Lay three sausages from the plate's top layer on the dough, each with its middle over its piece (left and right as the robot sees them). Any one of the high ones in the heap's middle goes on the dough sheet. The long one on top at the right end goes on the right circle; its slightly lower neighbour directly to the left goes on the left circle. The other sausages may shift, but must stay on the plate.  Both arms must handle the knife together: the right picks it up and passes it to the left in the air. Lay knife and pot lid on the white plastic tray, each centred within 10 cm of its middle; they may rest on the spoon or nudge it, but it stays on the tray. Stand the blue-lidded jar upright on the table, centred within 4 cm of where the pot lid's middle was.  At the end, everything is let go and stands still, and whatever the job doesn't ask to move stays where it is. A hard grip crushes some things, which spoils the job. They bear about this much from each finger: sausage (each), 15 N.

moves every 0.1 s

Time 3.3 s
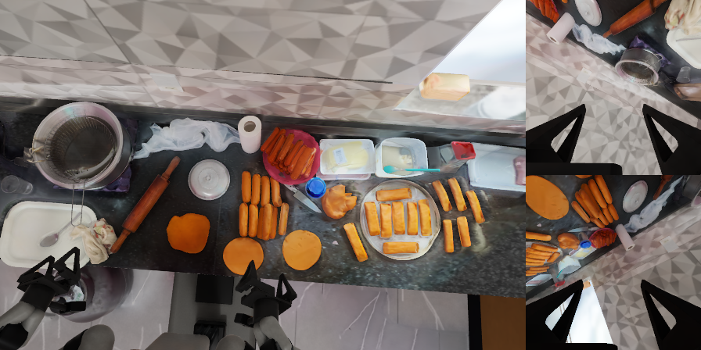C579 R503721234504565576418459539089e530746138 L378716246508560579412542477089e334745156

R502503502500501502500 L499502502502501499460
R504506504500503505500 L496502505504502497460
R508512508499505509500 L493505510507504494462
R512516510499507512500e494515499 L490507512510506492483e513528496
R517521514499509517500e492518498 L488512517513508489500e517535495
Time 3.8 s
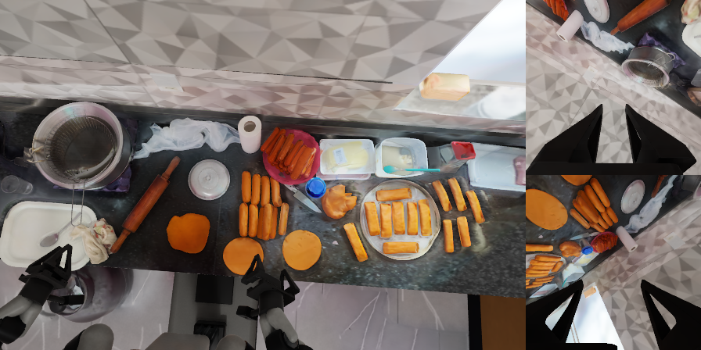C579 R505726237501567574425452544089e529748137 L376719250517553583414549486035e337751154

R519521516500511519500 L487507520516509486500
R523526520500514523500 L488511526514508483500
R524532521499515526500 L491513530512507481500
R525534521498515526500 L497513534507504479500
R525532522498515526500 L501512538502502477500
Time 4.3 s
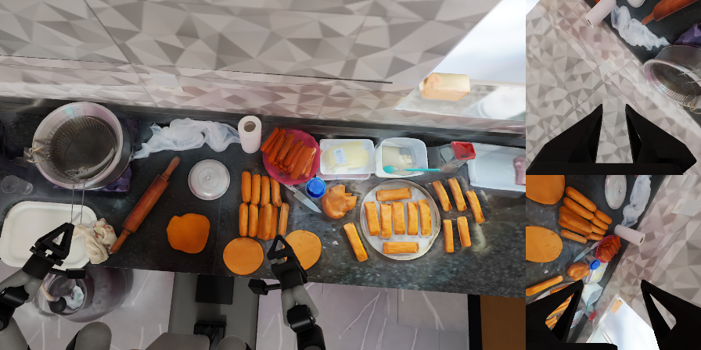C579 R517741249490566574466427560089e526754135 L374729267544525586437577510035e342763156

R527531522499516526500e498512504 L506513542496500476500
R527531522499516525500e498514507 L509513546491498476500
R525526521500516524500 L513512547489498475500e480481527
R525523520500517523500 L515512547488498474500e479476531
R523525519498518522500 L519516544485498476500
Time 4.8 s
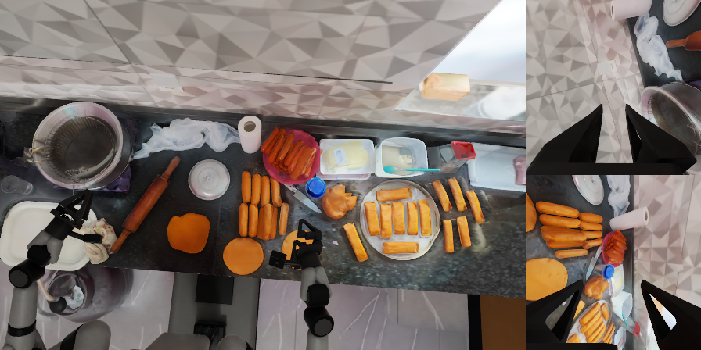C579 R529757260484562576518426564089e526758138 L381739290552521583478597489035e335757169

R520524519498518521500 L521516540484498478500
R516521518498518521500 L525515533484497482500
R516521517497519521500 L526518529482496484500
R515519516497520521500 L532522521480496487500
R515518516497521521500 L534523516478495489500
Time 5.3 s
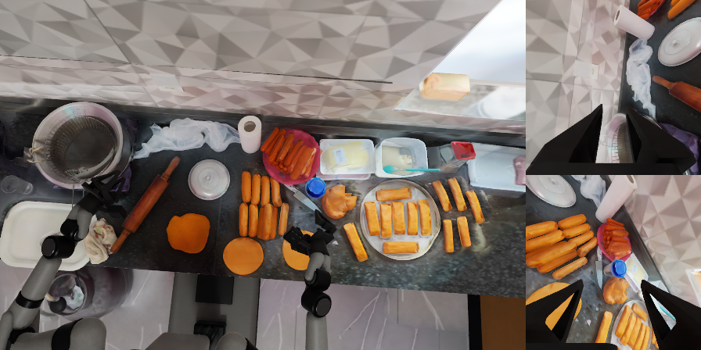C579 R536767268487561578560442555089e529758143 L394753303555533577507590457035e332748184

R515518516497521521500 L539525510475496492500
R516518516496521521500 L543525506474496492500
R516517515497521522500 L543525506474496492500
R516516516497521521500 L544527507473496492500
R514516514497519519500 L545529506472496492500
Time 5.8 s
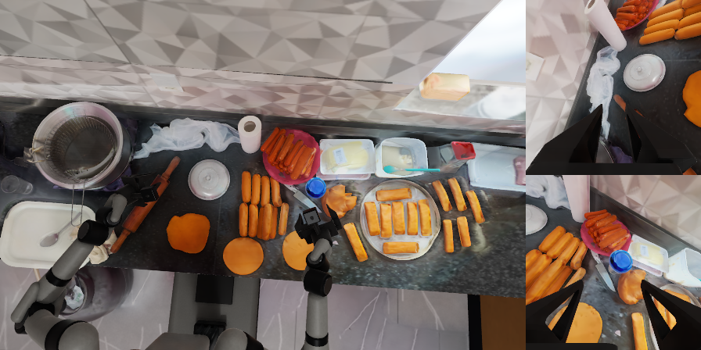C579 R544779277493563577594477527089e529762157 L418775304557563553524549416035e343751203

R512514513498517518500 L546527506473496492500
R509512511499514515500 L544525506476497493500
R507512509498511512500 L542524505478498493500
R504508506499508509500 L536519503482498494500
R503506504499505506500 L530516501485499495500
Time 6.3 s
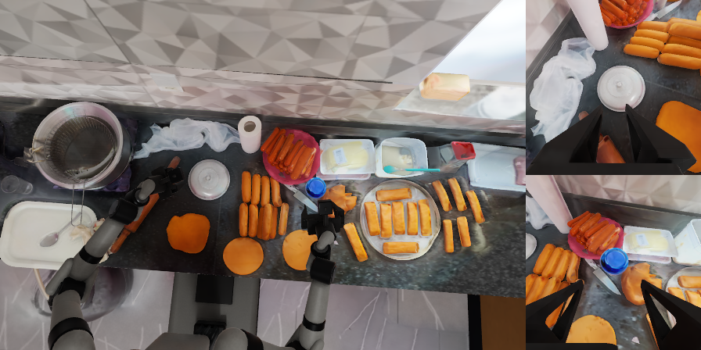C579 R548783281497564577600496508089e526767166 L436790306561574529532510406035e360755217

R500506502499502504500 L522510500489499496500
R500505500 L515506501493499498500
R499504499 L509501501496500499500
R499504499 L505499500
R499504499 L502499500
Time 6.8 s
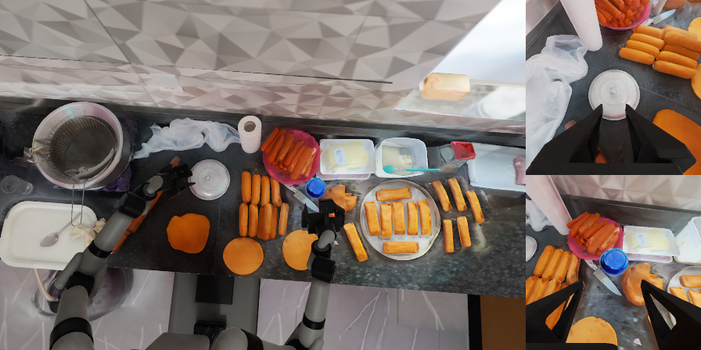C579 R548783282496564577600498507089e525767167 L441793306563575523532501405035e366756220

R499504499
R499504499
R499503499
hold
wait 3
R501506504 L503505501
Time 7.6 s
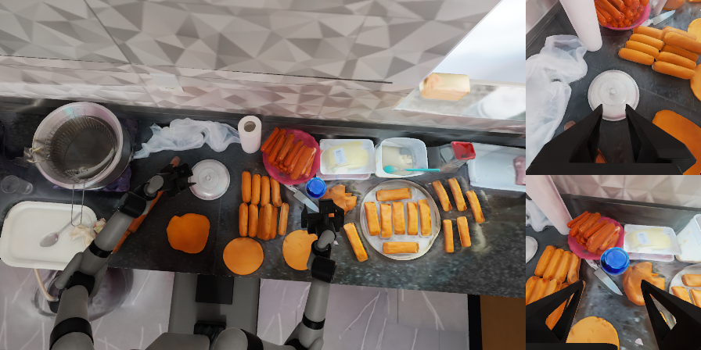C579 R548785282496564576600499506089e525767168 L441793306563575522533500405035e367756221

R501511507 L507511503
R502521515 L515523505
R505526521 L521530508
R505529523 L521533508
R504526524 L519532506
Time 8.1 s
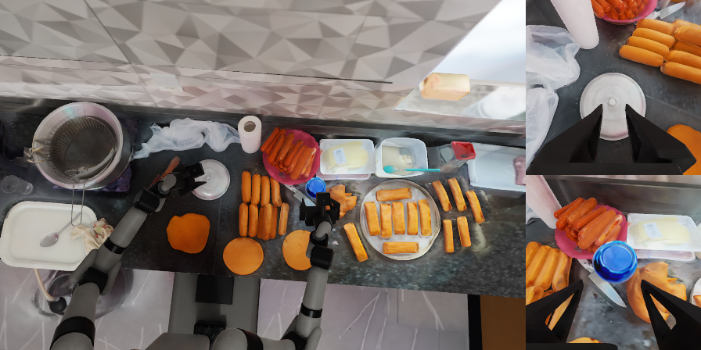C579 R548800289494565575600501506089e524768173 L449805309563575521532499405035e375758222

R503518525 L513526505
R502514524 L510521503
R502507518 L505513502
R501504513 L502509501
R503499508502500499460 L499505502502500500464
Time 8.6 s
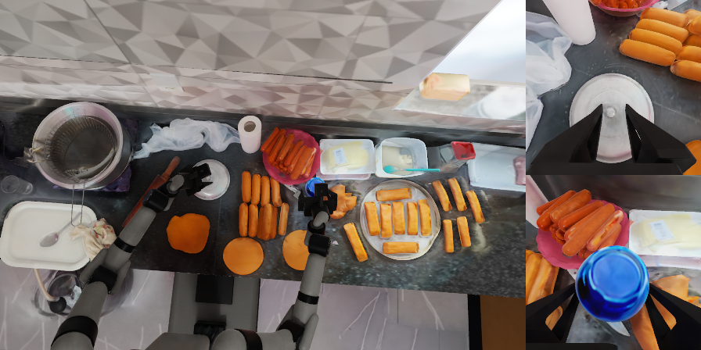C579 R548807298495565576600501506082e522767180 L453813310564574521532499405027e380760223

R502497504501500499460 L499504502502500500464
R502496502501500499475 L498503501501499501480
R501496502501500499481 L497503501501499501489
R502496502501500499481 L498503501501499501489
R502496501501500499481 L497503501501499501489
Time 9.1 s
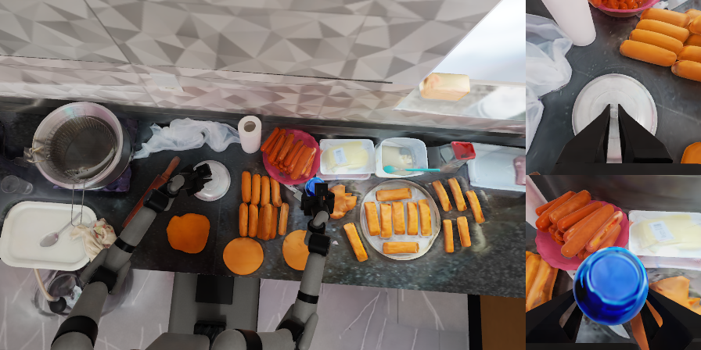C579 R549807298495565576600501506070e522767181 L453813310564574522532500405011e381761223

R502497501 L498503500
R501498501 L498503500
R500498501 L499502500
L499502500
L499502500
L498502500
L499502500
L499502499
R500494500 L498497499
R500490501 L497493499
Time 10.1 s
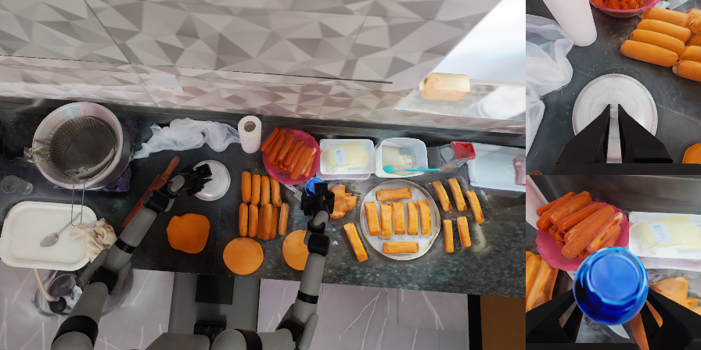C579 R548806298495564577600500506070e522767181 L453813310563574523533501406011e380761222

R501480500 L495484499
R502474499 L496475498
R497465502 L491464498500500498490
R493462502 L486458498499499498490
R482460504500498499490 L473453500500496498490
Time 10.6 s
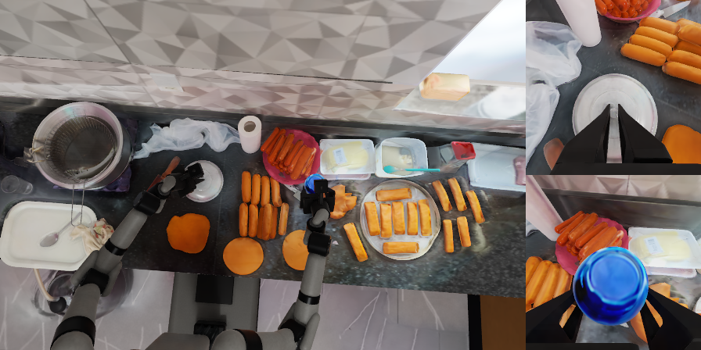C579 R545793299495564576600500506070e523766182 L446801308562575524536500407011e373759221

R475461504500497499490 L466451500500495498490
R462468505500495500490 L457454497499493498490
R453476507501495500490 L452460494498492498490
R440487508500494501490 L447462494499491498490
R430495508499493502490 L445466493498490498490
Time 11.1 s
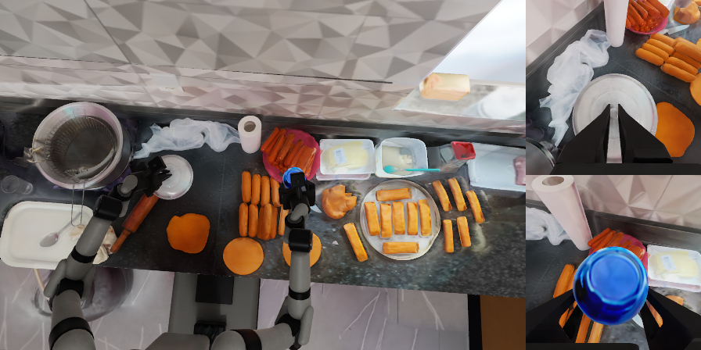C579 R523780302490564576599498514070e520766187 L420780308558574534552499415011e358755216

R430496508500493502490 L446466492497490497490
R431495509501493501490 L447464492497491497490
R433497509500493500490 L447464493498491497490
R433497509500493500490 L447464493498491498490
R435499509500493500490 L448467491498490498490
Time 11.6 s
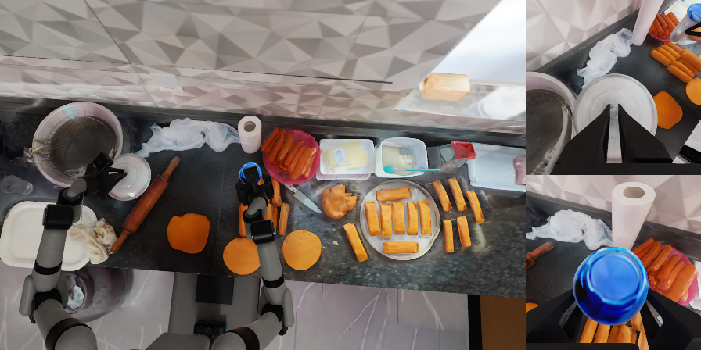C579 R488780306480564574596500527070e509770195 L389763306552573544569494428011e346751209

R436503509500493501490 L449468491499490498490
R442514508500494501490 L447474489500488498490
R447524507499495500490 L446480487500486498490
R454531506499496500490 L446489484501484499490
R459534505500496501490 L447494483502483499490
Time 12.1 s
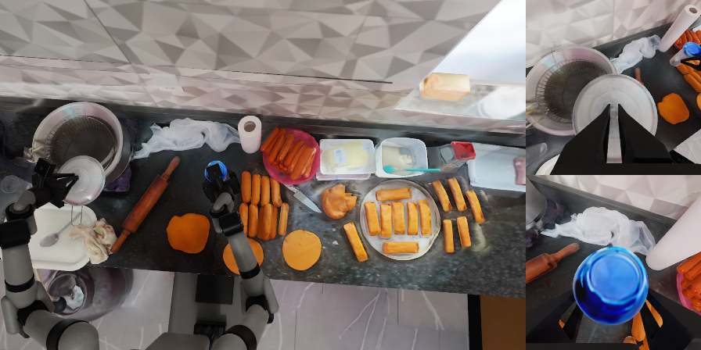C579 R462789309472565571593500536070e498773200 L360752302540571558586494449011e340749201

R471536504 L445501482503481500490
R477538501499498500490 L442504481504479501490
R485532500 L446511480504479500490
R488525500 L449517479503480500490
R492515500 L454525477501482500490
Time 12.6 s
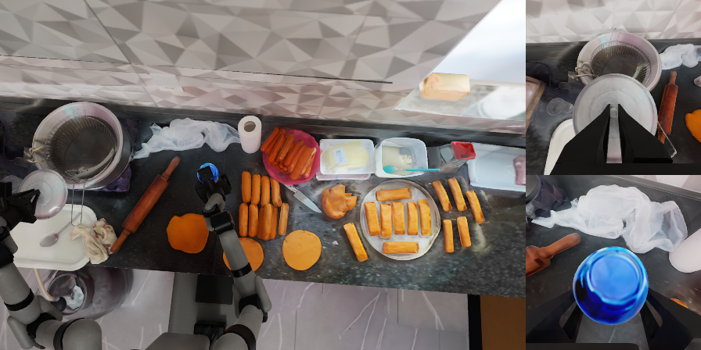C579 R452806311471565571592500538070e493775199 L327757290510568573599498488011e343761190

R494510499 L457528476500483500490
R497507499 L461535475499485499490e511520478
R497505499 L463540474499487499490e512519478
R497504498500499500521 L467546473498488499490
R497503498500499500521 L468549472497488499490
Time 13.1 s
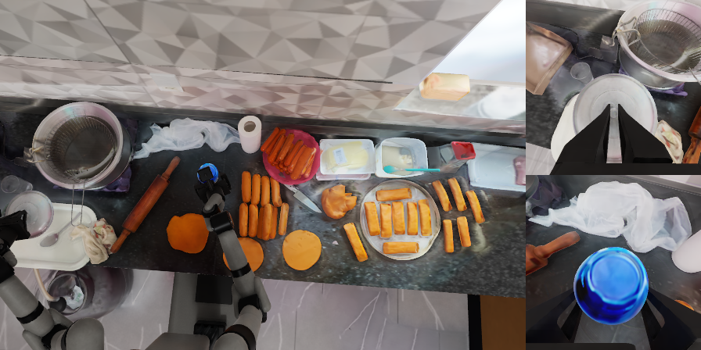C579 R452807312471564571592499538080e493775199 L306778276490571570599499515011e349771180

R497504498499499500516 L468546474497488499490
R498505497 L470543476498489500490
R497504497 L477540482499491500490
R498504497 L480538485499492499490
R501495494 L487532491500495499490
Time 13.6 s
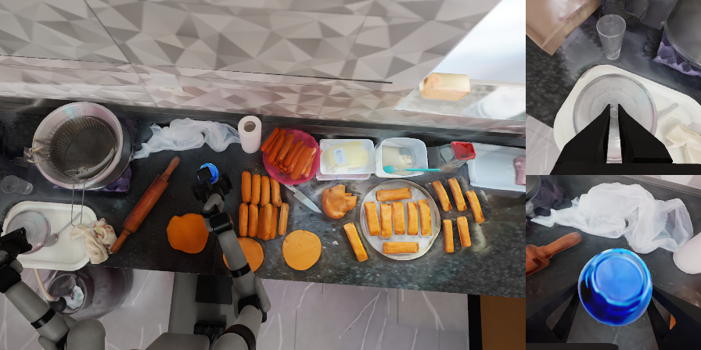C579 R451807311471564571592499539089e493776199 L291801264477574563594501534011e356778175

R503487490 L492527495501497500490
R507474486 L498520500
R510469481 L500515503
R514466480 L501507505
R513466480 L502504506
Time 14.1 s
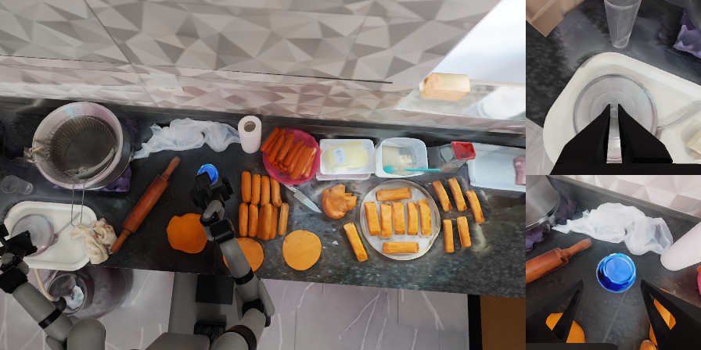C579 R453793304469563571592499540089e496776196 L289810262475574562593501536011e360780174

R510475483 L503501505501501499529
R508482488 L503501504501501499529
R506493493 L503499505501501499522
R505499498 L503498504
R504502499 L503498504
